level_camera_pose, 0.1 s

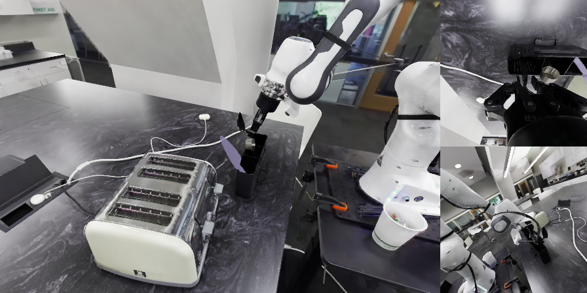R 140 410 706, -25 96 11, -35 2 -94, 36. Camera 550, 2 56 83, 100 -4 0
R535602426475596511465502406036

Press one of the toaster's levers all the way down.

R537600425475596511465501406036
